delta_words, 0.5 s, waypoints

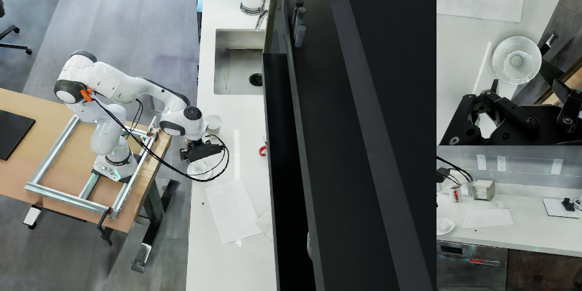R -99 1458 869, 0 100 -1, -93 0 -36, 88. Camera 1570, 0 84 54, 100 0 0

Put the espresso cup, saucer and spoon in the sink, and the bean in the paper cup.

R right 8 down 70 near 12 tipaway 0 close 1
